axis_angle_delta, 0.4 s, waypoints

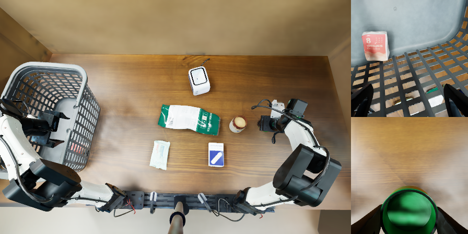R 346 -401 49, 34 -3 -94, -7 -100 0, 67. L 251 457 198, 23 -20 -95, 94 -22 27, 85. Camera 55 7 898, 35 2 -94, 3 -100 -1

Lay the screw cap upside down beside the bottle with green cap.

right position: -0.4 0.6 -2.3; rotation: 0.76 0.63 0.17 1.0; gripper: 6.2
left position: -2.6 1.2 -6.2; rotation: 0.04 0.94 -0.34 10.8; gripper: 8.0
